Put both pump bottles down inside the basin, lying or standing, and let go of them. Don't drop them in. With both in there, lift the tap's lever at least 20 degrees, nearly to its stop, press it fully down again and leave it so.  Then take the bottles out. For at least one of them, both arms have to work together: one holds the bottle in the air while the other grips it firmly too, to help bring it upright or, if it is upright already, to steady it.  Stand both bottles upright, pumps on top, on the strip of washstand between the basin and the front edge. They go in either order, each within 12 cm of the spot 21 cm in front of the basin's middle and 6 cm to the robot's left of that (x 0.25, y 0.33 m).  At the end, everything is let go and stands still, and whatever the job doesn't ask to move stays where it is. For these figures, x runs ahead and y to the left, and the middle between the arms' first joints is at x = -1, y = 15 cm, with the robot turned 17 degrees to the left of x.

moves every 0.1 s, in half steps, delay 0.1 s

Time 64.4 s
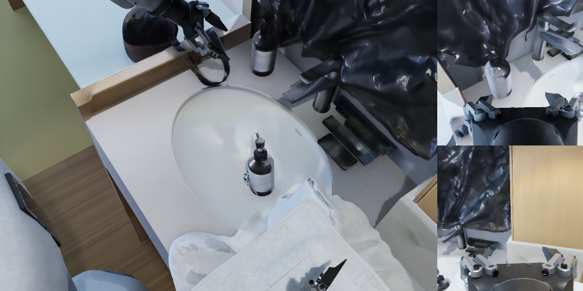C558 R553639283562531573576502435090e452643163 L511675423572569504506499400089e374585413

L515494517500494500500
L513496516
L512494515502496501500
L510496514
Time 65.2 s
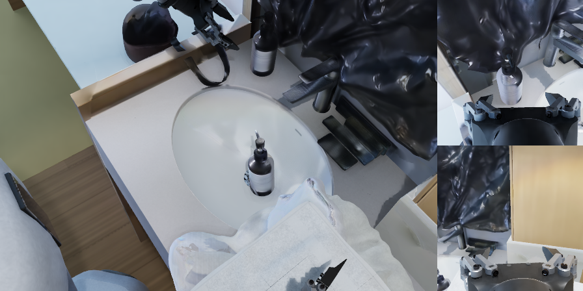C558 R553639283562531573576502435090e452643163 L515674428572569508512499401089e379583412

L506496509
L504498508
L506500506
L508500506499498502500
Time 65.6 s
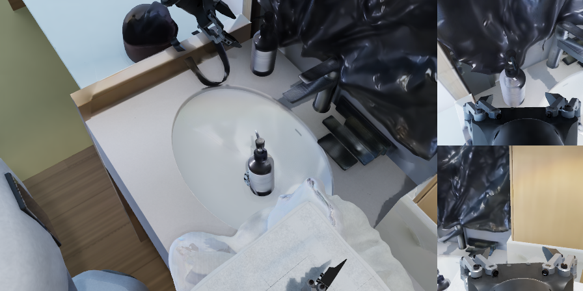C558 R553639283562531573576502435090e452643163 L516674429571570509513500401089e381581412

L508498506
L508498506
L508500506500496500500
L508498506
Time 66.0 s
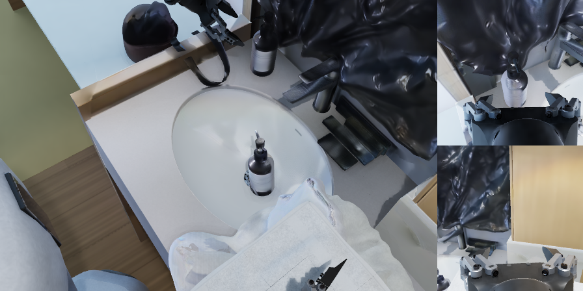C558 R553639283562531573576502435090e452643163 L518674431570570510515499401089e383581412

L509498504
L510498507
L505498503
L503498502
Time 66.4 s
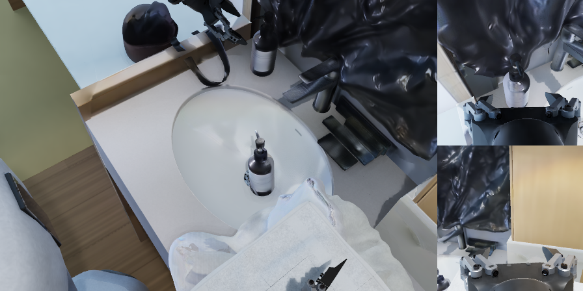C558 R553639283562531573576502435090e452643163 L519674432570570511516500401089e385580412

Le505492496
hold
hold
hold
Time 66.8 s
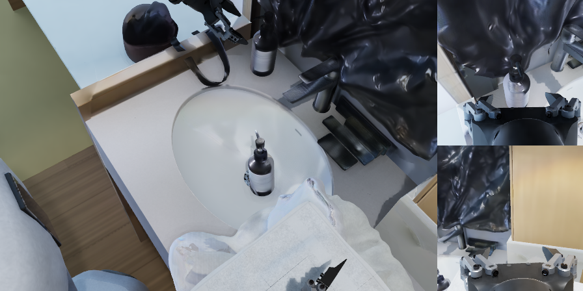C558 R553639283562531573576502435090e452643163 L519674432570570511516499401089e386580412

hold
L509506501
L518516502
L516518501500498500500
L515518503
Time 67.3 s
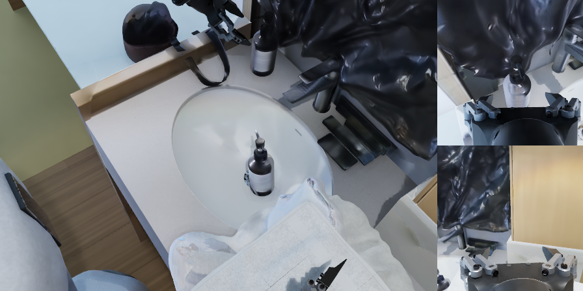C558 R553639283562531573576502435090e452643163 L522676432570570511516499401089e389580412

L519518503
L521520505
L522520503
L522520503
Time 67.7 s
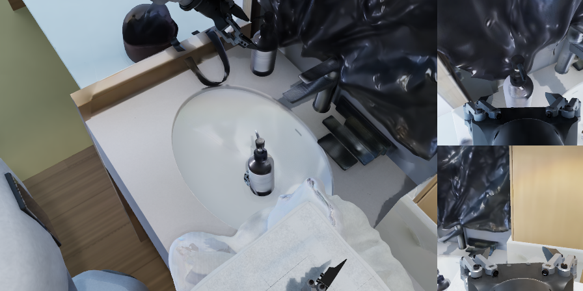C558 R553639283562531573576502435090e452643163 L526680433570570512517500401089e394582412

L522522503
L513514502
L513514502
L521516502
